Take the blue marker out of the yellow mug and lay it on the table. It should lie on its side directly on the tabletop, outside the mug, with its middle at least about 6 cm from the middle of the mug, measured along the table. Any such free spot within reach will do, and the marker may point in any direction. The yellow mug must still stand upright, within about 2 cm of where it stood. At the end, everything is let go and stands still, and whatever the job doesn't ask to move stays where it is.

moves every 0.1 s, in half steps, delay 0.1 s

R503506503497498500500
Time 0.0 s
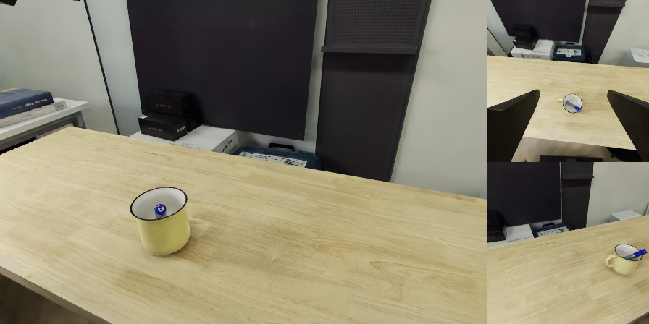C528 R447496343524562575595502468087

R506518511489496498500
R513538519477492493500
R519558527465486491500
R525578529455480490500
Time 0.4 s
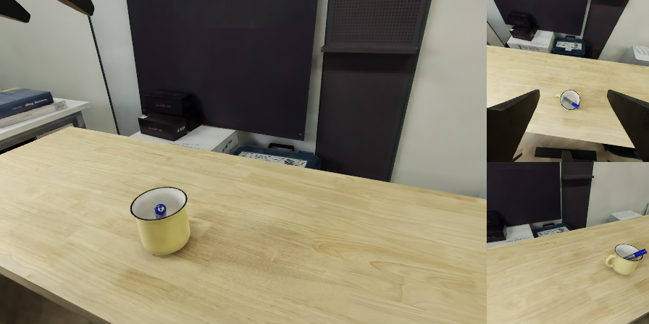C528 R449504346522572566596495474086

R529592528450476491500
R529606525446472492500
R527614521443468496500
R525622514440464499500
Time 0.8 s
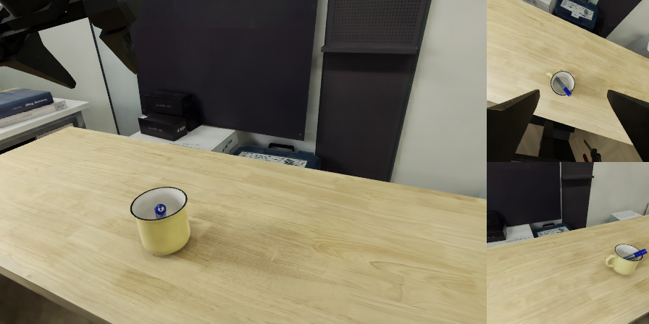C528 R454526351516591539599484497086

R524622505442462503500
R518618497445462505500
R515608492451464508500
R512596486458468509500
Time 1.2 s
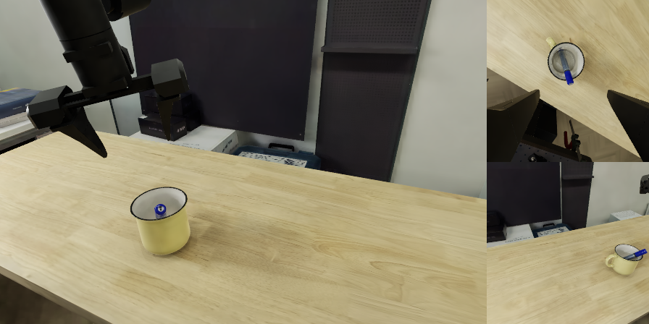C528 R457551350506600505596492528086

R507578485467474511500
R505558488475480510500
R502532494485488505500
R501512498494494500500
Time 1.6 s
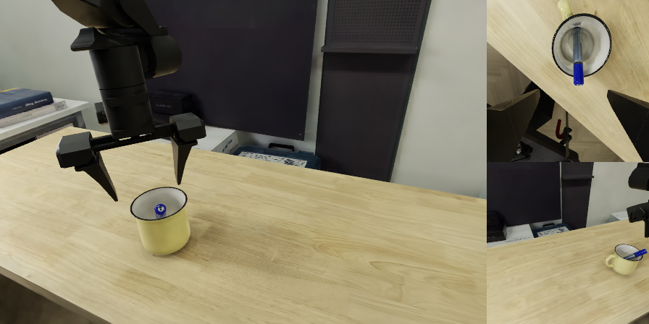C528 R457564347500599487591505542086

hold
hold
hold
hold
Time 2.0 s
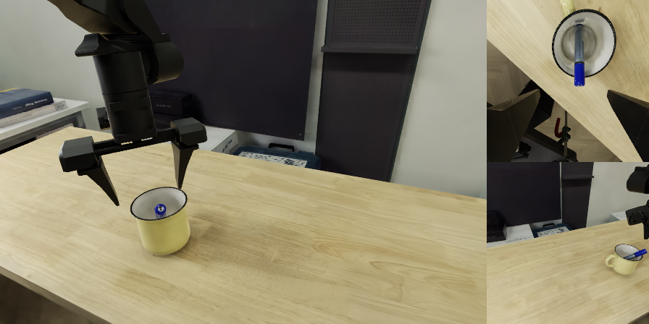C528 R458564347501599487591505542086

R503510503502504501486
R507522504500506500486
R507522504
R505524504499504502493
R506526505500506500483
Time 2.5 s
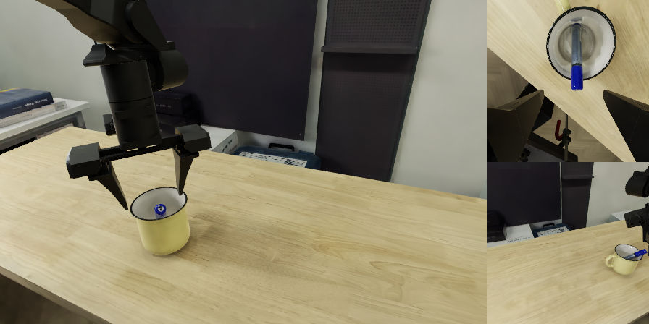C528 R459568347501599486592505540060

R506528505
R506526502500502500490
R503524503500502500484
R502516501500502500492
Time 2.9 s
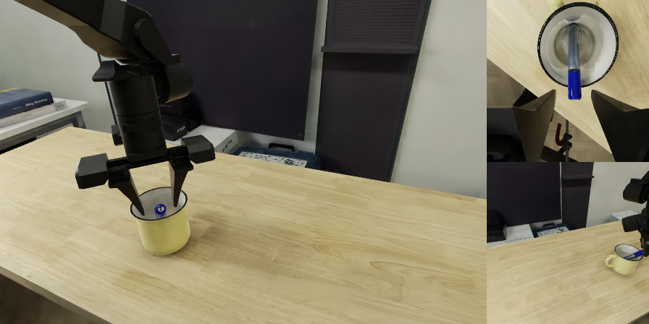C528 R460573348500599487593505538042

R502508501500500500495
R500504500499500502460
R500502500499500502470
R500502500500500500476
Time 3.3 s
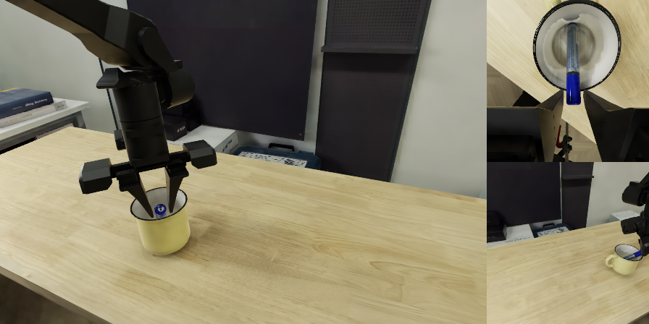C528 R460574349500599486593505537014

R502500501500500500487
R500500500500500500487
R500500500500500500487
R502490494
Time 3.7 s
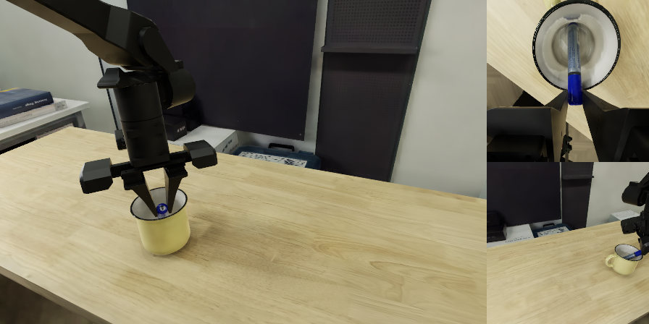C528 R460574348500599486593505537014

R505480488
R511452478510508501490
R513434466518516500490
R521424463527524500490
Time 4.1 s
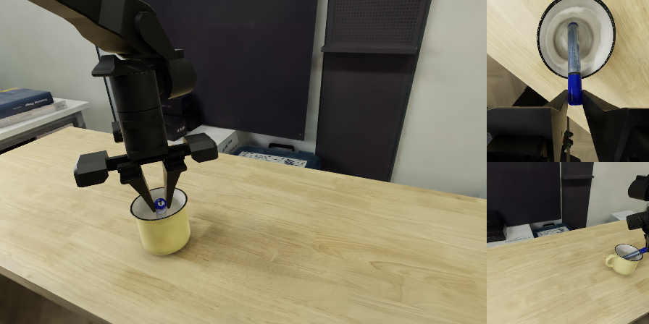C528 R462566344499600492594504533014

R527424463531528501490
R533436471533528502490
R534448479530528502490
R526464488523522501490
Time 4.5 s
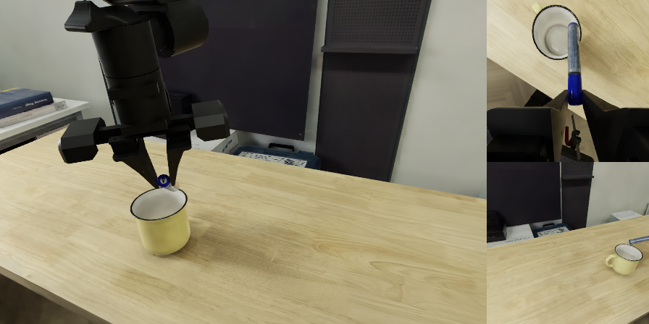C528 R469552339499599513599499515014

R517476493518516500490
R507490498510508501490
R503496500
hold
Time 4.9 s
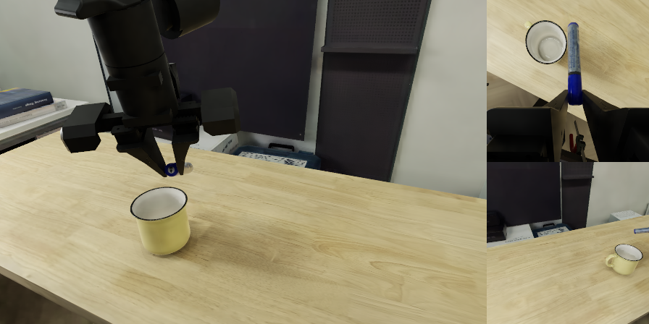C528 R471549339500598521600499507014

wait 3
R503504500
R506512505503502500490
R512524508506506500490
R518536510508510499490
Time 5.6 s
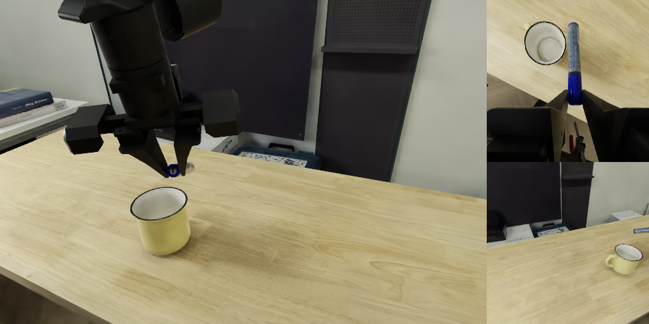C528 R472551340501597523600498506014

R522546511510512498490
R526556512513514498490
R528562511514516499490
R529564509517518499490
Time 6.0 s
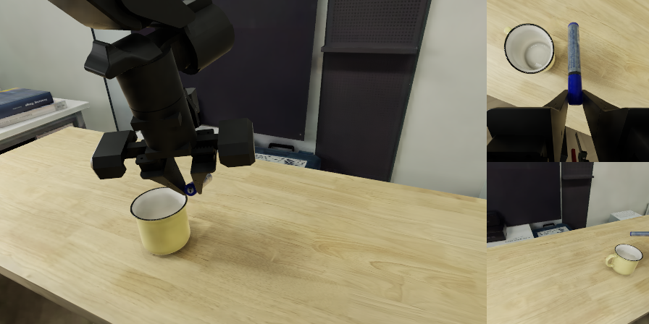C528 R478561342504595531600497495014

R527568505517518499490
R526570501517518499490
R524568497517518499490
R519564493520518499490
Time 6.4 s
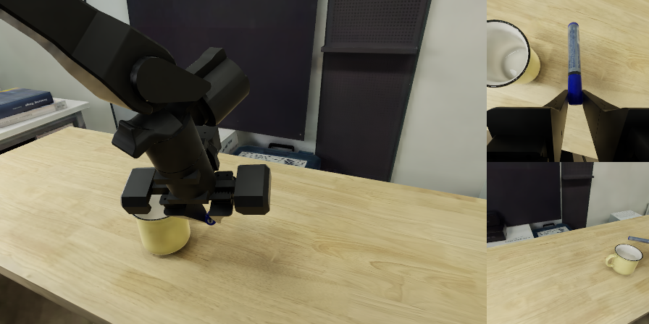C528 R483574343510591541598497482014

R518558489520520499490
R512552486520518499490
R510546482517516499490
R506540478517516499490
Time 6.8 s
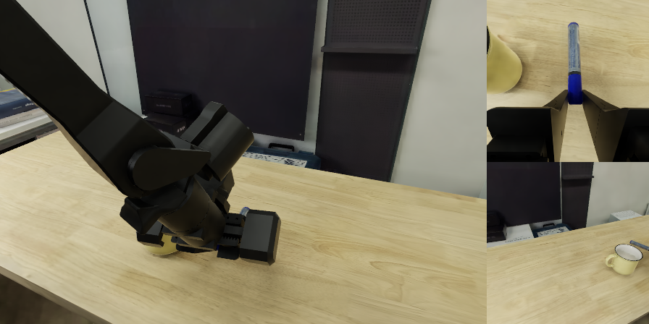C528 R487585340517584551595499470014

R501532480517514499490
R499526480516512500490
R499520483511510499490
R497516485508508499490
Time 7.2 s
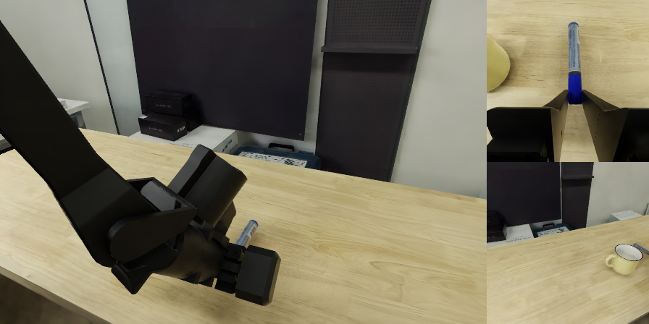C528 R487590336523579558592502461014

R498510490508506499490
R498506493504504501490
R500502497
hold
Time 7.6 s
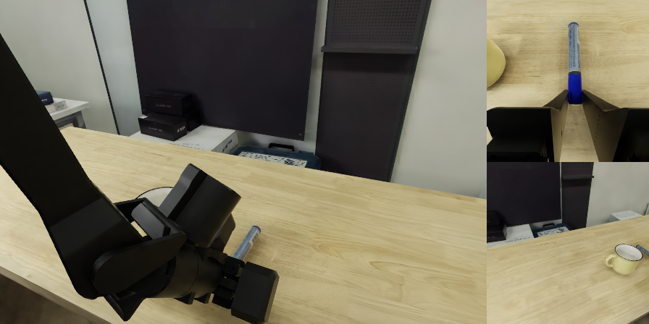C528 R487591335524577559591504458014

hold
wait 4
R501508498
R500518500
R499512502501500498514
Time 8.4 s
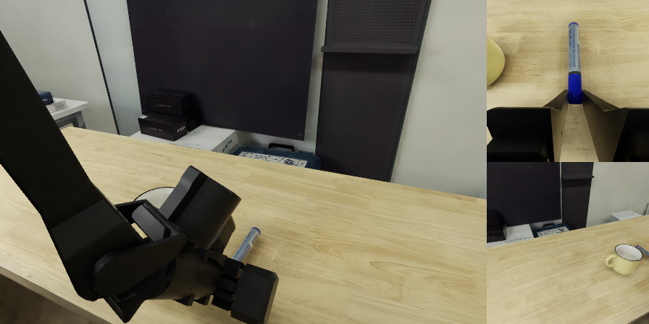C528 R487593335524577559591504458014

R499506502501500498511
R500500500500500500534
R501498498500500500518
R498482496500500500529
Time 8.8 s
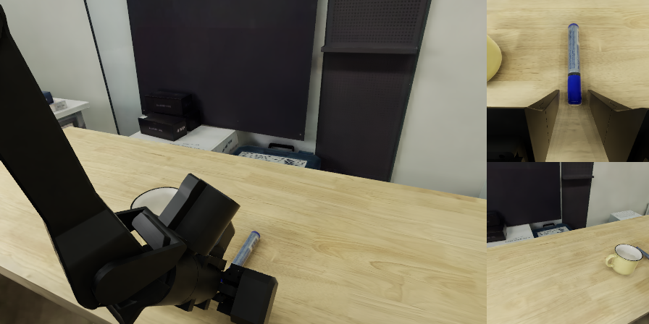C528 R487593335524577560591504459052

R498468493500500500513
R493444486500500500522
R489428480500500500510
R489430480500500500508
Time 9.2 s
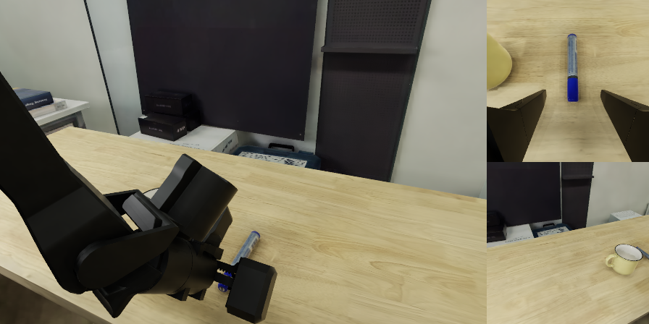C528 R486583332525576560591504458081

R493442483
R498466490
R500488497
hold
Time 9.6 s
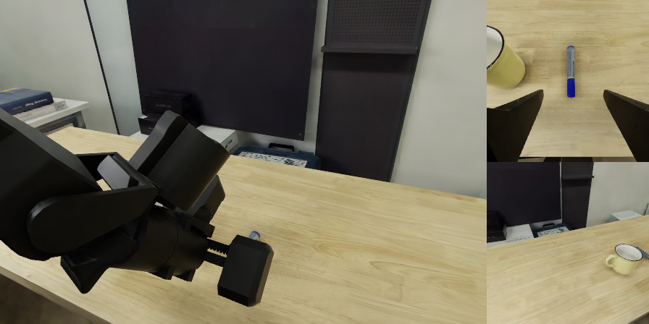C528 R485576330524576560591504458077

hold
hold
hold
hold
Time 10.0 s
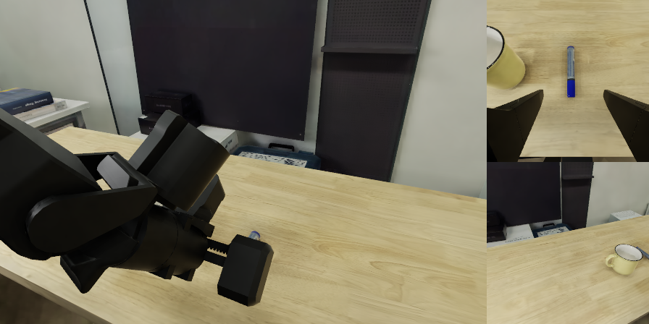C528 R485576330524576560591504458077

hold
hold
hold
hold
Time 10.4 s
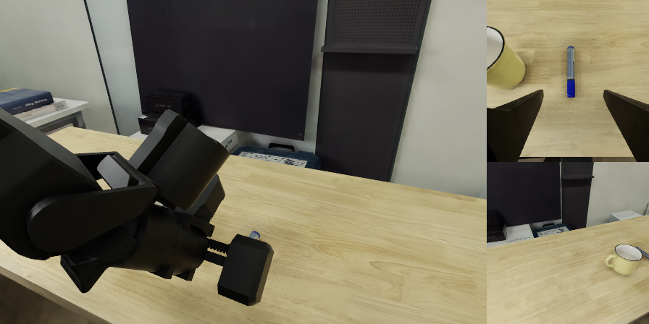C528 R485575330524576560591504458077

hold
hold
hold
hold
